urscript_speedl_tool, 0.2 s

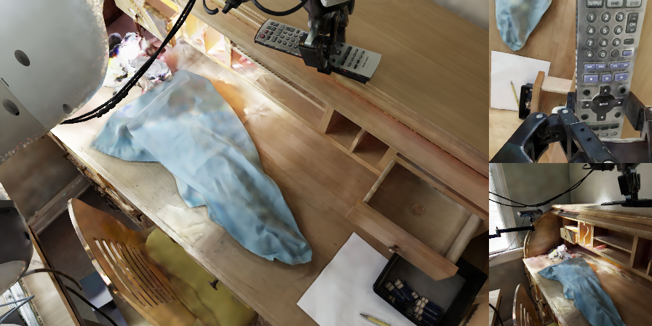R 132 510 416, 23 97 -6, 47 -6 88, 48. Camera 972, 0 91 42, 100 0 0

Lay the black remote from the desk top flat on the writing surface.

speedl(in_tool([0.002, -0.031, -0.014, 0.00, 0.01, -0.01]), a=5)
rq_move(231)
